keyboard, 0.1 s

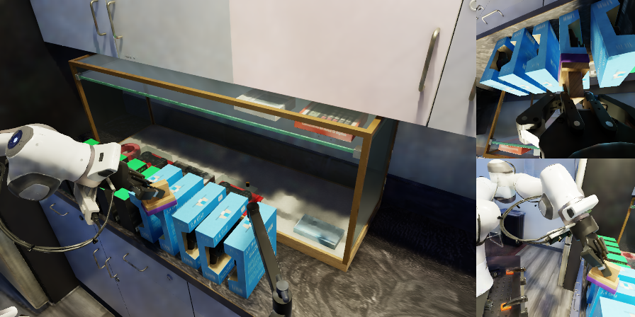R -242 557 699, 58 71 39, -56 0 83, 23. Camera 793, -3 56 83, 100 6 0

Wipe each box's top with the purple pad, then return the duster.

> x23
